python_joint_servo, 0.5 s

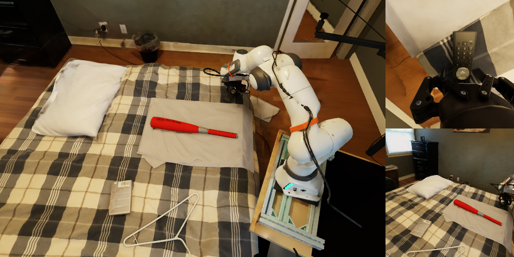R joints -38 63 -14 -80 20 142 38, 454 -536 11, 0 1 -100, 99 -16 0, 87. Camera 231 620 1187, 24 -53 -81, -91 -42 0
arm.servo_j([-0.671, 1.103, -0.239, -1.402, 0.347, 2.470, 0.668])
arm.gripper.move(0.087)

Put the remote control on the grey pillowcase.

arm.servo_j([-0.667, 1.093, -0.240, -1.410, 0.345, 2.468, 0.676])
